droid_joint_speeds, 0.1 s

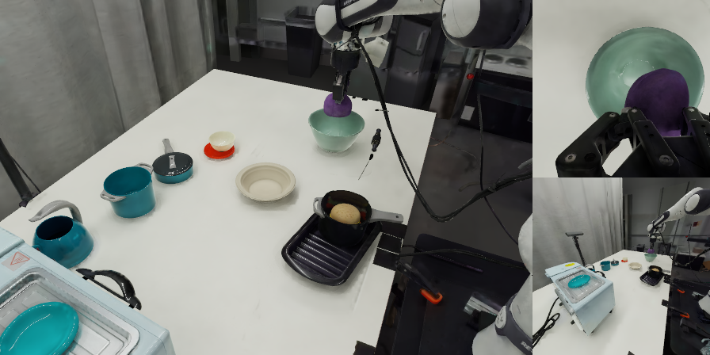R joints -47 37 1 -82 0 119 -51, 489 -524 147, -1 1 -100, -8 100 1, 34. Camera 257 481 682, 33 -71 -62, -91 -42 0

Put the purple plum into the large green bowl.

[0.01, 0.17, 0.00, -0.03, 0.00, 0.21, 0.01, 1.00]
